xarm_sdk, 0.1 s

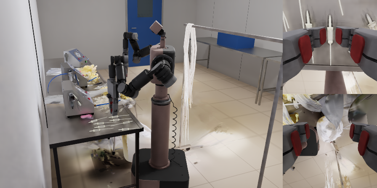R 346 -434 124, 4 -1 -100, -2 -100 1, 106. L 361 214 33, 1 -1 -100, 42 -91 1, 29. Base. Camera 59 1975 841, 5 -94 -34, -100 -5 0
right.set_servo_cartesian([345.8, -433.7, 124.0, 179.3, -2.1, -0.9])
right.set_gripper_position(850)
left.set_servo_cartesian([361.2, 214.2, 32.8, 179.3, -0.2, 25.0])
left.set_gripper_position(229)
base.move(0.0, 0.0, 0.0)

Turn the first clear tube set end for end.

right.set_servo_cartesian([345.8, -433.9, 124.1, 179.3, -2.1, -0.9])
right.set_gripper_position(848)
left.set_servo_cartesian([361.2, 215.1, 20.4, 179.3, -0.2, 25.0])
left.set_gripper_position(266)
base.move(-0.2, 0.1, 0.0)
